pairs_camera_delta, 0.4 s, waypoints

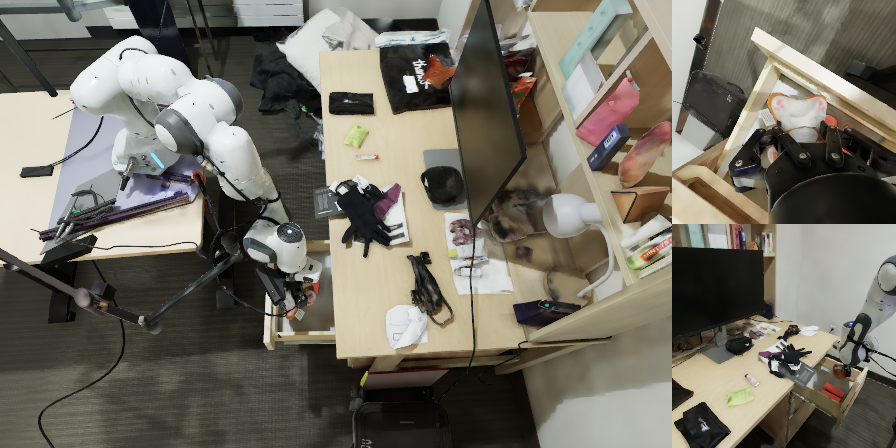R -139 248 1416, -5 66 75, -54 -65 53, 62. Camera 1275, 1 -44 -90

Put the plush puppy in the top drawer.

position x=+18 y=+32 z=+36 rotation rx=-0.4 ry=+1.5 rz=-0.7 grip=-40
